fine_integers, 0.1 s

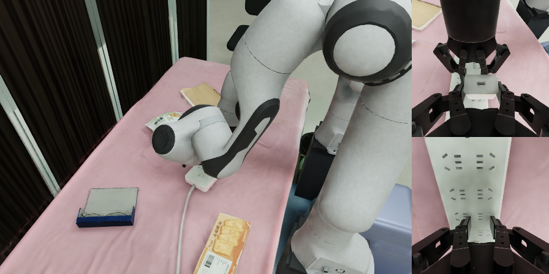R 381 74 50, 9 34 -94, -98 21 -2, 32. L 375 123 114, -14 -63 -77, -98 21 0, 48. Camera 148 724 827, 28 -66 -69, -92 -39 0
38143,7434,4985,-17850,22042,3022,3223,37522,12339,11418,15899,-19749,5746,4758

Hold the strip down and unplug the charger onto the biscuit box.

37504,6699,3688,-17961,22186,3206,3214,37398,12394,11891,15925,-19756,5797,756
